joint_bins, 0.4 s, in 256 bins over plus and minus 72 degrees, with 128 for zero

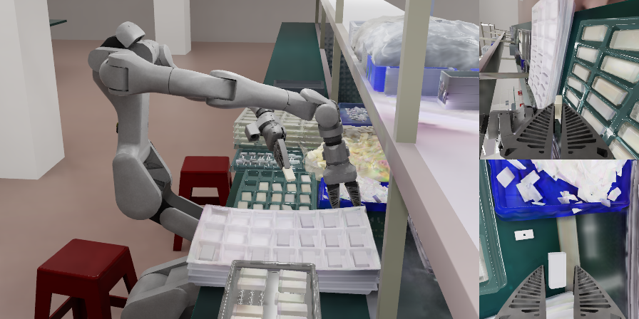R joints 1 -8 -108 -40 23 -36 56, 709 -132 39, 24 -3 -97, 96 -12 25, 54. L joints 66 58 29 -106 30 -39 -31, 506 11 133, 33 -81 -48, -18 45 -88, 12. Camera 523 -1769 808, -9 93 -34, 100 10 0

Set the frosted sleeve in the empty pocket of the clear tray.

125 131 128 134 127 131 128 95 128 128 128 128 128 128 128 7
